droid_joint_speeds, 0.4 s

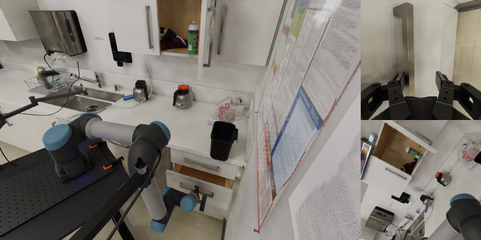R joints -245 -7 86 -168 -48 -2, 526 -404 -288, 60 30 -74, -66 -34 -68, 50. Camera 15 -805 770, 55 60 -57, 74 -67 0

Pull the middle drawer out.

[-0.10, -0.02, 0.04, 0.07, -0.01, -0.14, 0.41]
